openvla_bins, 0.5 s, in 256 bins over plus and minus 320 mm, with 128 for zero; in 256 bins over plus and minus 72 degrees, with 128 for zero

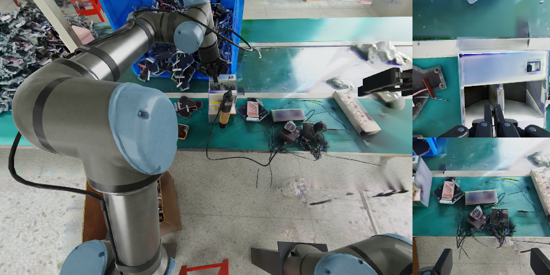R 386 -100 399, 6 3 100, 100 1 -6, 88. L 42 -253 784, 25 49 84, 97 -8 -24, 6. Camera 738, -4 -50 -87

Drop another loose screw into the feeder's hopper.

128 128 128 128 128 128 255 128 128 128 128 128 128 63
